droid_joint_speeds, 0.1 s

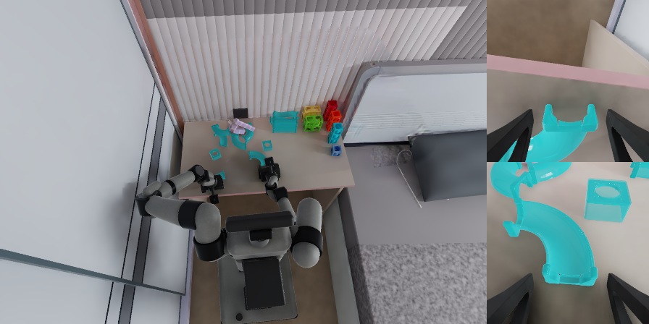R joints 28 13 -13 -119 -2 25 1, 468 -106 15, 88 16 -46, 18 -98 0, 64. L joints -50 51 -78 -96 -60 -29 -47, 365 180 19, 8 1 -100, -12 99 0, 64. Camera -195 47 1365, 46 -2 -89, -10 -100 -2

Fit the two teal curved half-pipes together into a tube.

[0.00, 0.00, 0.00, 0.00, 0.00, 0.00, 0.00, 0.38, 0.00, 0.00, 0.00, 0.00, 0.00, 0.00, 0.00, 0.38]
